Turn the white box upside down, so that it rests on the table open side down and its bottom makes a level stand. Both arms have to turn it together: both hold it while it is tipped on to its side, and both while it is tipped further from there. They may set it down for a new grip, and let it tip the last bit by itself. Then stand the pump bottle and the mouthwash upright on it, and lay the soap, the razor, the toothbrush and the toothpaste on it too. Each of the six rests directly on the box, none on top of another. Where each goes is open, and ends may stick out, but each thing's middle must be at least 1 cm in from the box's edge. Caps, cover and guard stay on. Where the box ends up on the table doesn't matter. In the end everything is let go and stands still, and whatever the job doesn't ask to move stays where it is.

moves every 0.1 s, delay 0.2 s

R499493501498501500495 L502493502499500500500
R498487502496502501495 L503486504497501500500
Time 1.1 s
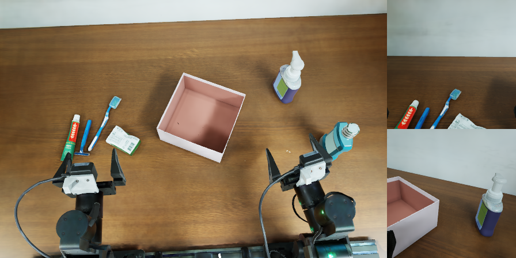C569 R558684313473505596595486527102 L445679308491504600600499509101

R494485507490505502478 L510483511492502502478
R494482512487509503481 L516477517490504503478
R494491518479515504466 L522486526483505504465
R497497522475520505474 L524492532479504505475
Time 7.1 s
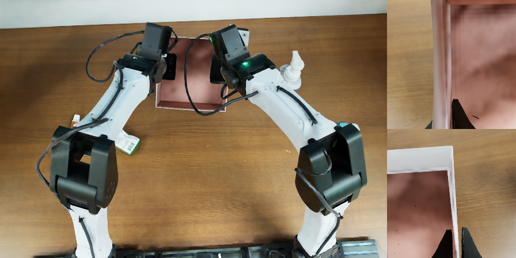C569 R524692374499573568600506495007 L479694380499573568600503498004

R512489534530495493493 L510479517530497497497
R513494534530497493493 L511484517530498498497
R512507533528499495493 L512497517528499500497
R516522532526501495493 L515514519526501501497
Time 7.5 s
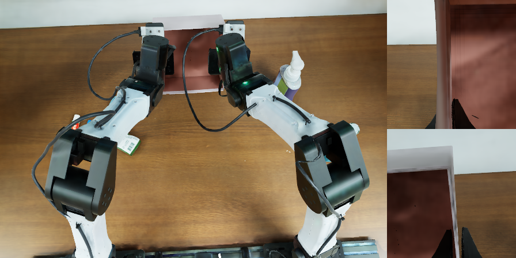C569 R522687386491544589600506507007 L476688387492545589600501508004

R519539528522504495493 L520533518523505501497
R520545524521506496493 L521540517522506501497
R521543516513507496493 L522540510514508501497
R521538510506507495493 L523535505507509501497
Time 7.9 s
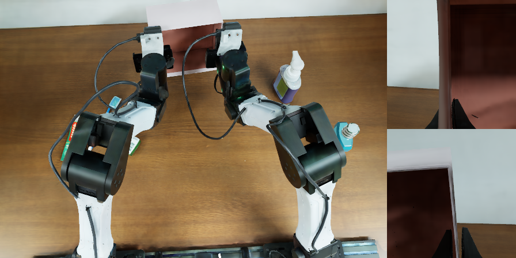C569 R519690397485502599599505515007 L473689395484504599599500516004

R521516509503507495493 L523514504504509500497
R521506509501507495493 L523504504503509499497
R521505510500508496493 L523503504502509499497
R521505510500508496493 L523504504502509499497
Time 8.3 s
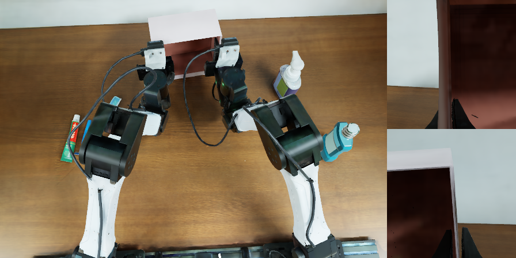C569 R519698397485497599599505515007 L473697395484499599599501516004

R521505510500507496493 L523504504502509499497
R521505510499507496493 L523504504502509499497
R520505509499507496493 L521503503501508499497
R518505508499507496493 L519503501500508500497
R516505507499506497493 L517503500500507500497
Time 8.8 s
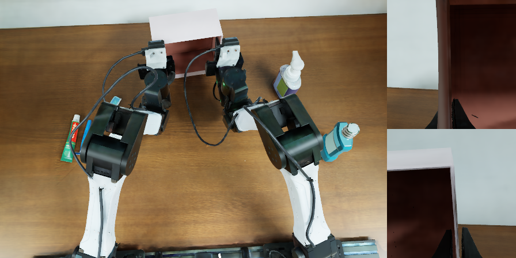C569 R520698398486496599599504515007 L474697396485498599599500515004

R515505507499506497493 L516503499500507500497
R515505507499506497493 L515503499500506500497
R515505507499506497493 L515503499500506500497
R514505507499506497493 L515503499500506500497
R514505507499506497493 L514503499499506500497
R514505507499506497493 L514503498499506500497
R514505506498506497493 L514503498499506500497
R514505506498506497493 L514503498499506500497
R514504506499506497493 L514503498500506500497
R514504506499506497493 L514503498500506500497
R514505506499506497493 L514503498499506500497
R514505506499506497493 L514503498499506500497
R507502503499503499540 L507501499500503500540
R500499500500500500540 L500500501500500500540
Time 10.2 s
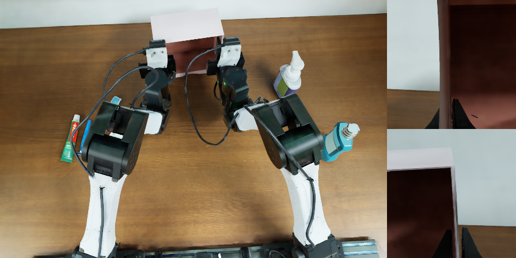C569 R521698398486496599599503514007 L475697397486498599599500514004

R497480497499498501540 L491483497498496498540
R494460494499497502516 L472466497497489496519
R495454490493497501508 L465461491490486495510
R495446487489497502500 L464453485487484494500
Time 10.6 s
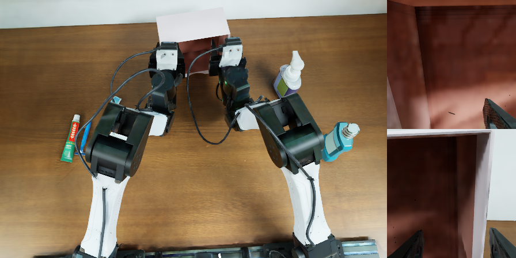C569 R523702399488501599599501512057 L485699396499500600600501501056

R496455485484497502500 L465461480482483494500
R495467484482497502500 L464474478479483494500
R493479486479497502500 L463484478478482495500
R492482490479497502500 L464483482479481496500
